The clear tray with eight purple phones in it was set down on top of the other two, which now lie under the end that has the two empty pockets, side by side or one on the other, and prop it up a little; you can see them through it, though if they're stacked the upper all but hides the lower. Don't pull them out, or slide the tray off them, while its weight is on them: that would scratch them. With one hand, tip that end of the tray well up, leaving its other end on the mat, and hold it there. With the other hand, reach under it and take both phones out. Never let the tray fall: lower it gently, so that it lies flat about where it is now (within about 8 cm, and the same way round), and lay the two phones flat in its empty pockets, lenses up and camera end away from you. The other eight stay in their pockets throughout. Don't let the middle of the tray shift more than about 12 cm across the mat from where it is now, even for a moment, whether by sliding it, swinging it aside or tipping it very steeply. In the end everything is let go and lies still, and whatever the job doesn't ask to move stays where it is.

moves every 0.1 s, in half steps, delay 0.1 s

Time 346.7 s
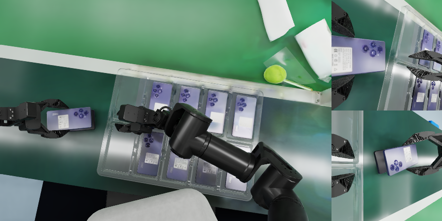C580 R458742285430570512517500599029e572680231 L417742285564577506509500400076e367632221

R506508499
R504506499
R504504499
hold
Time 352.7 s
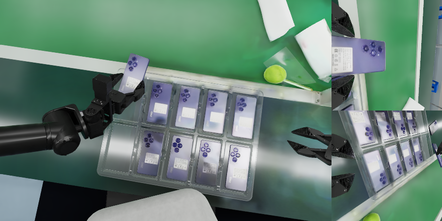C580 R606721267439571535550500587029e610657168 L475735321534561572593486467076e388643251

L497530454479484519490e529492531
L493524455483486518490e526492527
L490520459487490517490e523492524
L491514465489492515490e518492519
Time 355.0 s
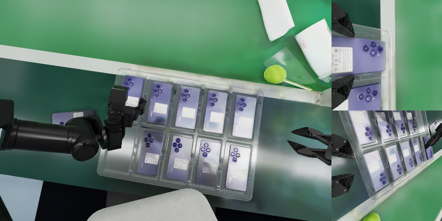C580 R606721267439571535550500587029e610657168 L470749308511577563599500483076e398645259

L499520496
L497520495
L499518494
L499512496500500500514
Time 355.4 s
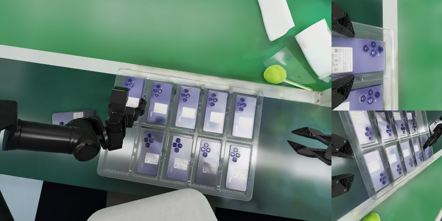C580 R606721267439571535550500587029e610657168 L470752308511577563599500483076e399646259

L499506496500502500508
L499504494500500500506
L497506495
L497506495
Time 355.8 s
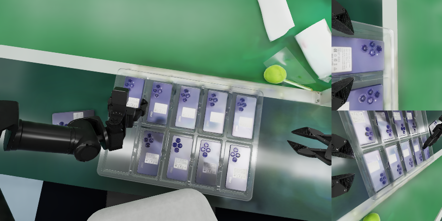C580 R606721267439571535550500587029e610657168 L470752309511576564599500483084e399647259

L497506495
L497506495
L497492496
L497480496
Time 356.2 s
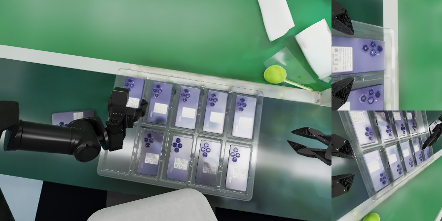C580 R606721267439571535550500587029e610657168 L471752308511576564599500483084e399646259

L498470500
L499480504
L499478504500500500508
L498472502500500500508
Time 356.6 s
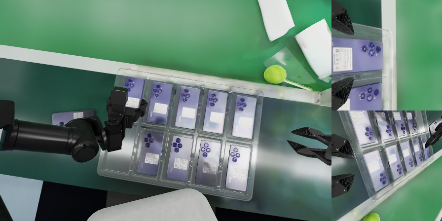C580 R606721267439571535550500587029e610657168 L470748307511577563598500482085e397644259

L499464504500500500507
L499474504
L499484506
L499494504
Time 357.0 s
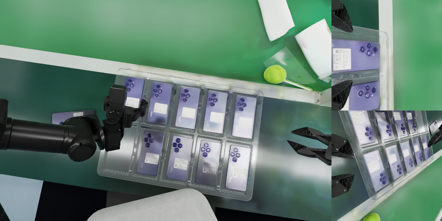C580 R606721267439571535550500587029e610657168 L470744307511577563598500482092e396642259

L499496504
L499496504
L499496504
L499496504
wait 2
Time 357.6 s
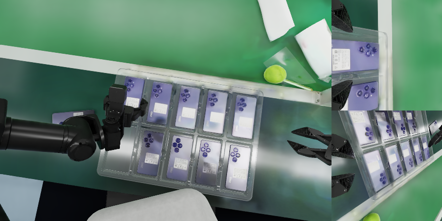C580 R606721267439571535550500587029e610657168 L470743308511577563598500482092e396641259

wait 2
L502498502502502500500e498500498
L506494509505506497500e495498497
L509488516507514494500e489492494
L509480525511520496500e482486491
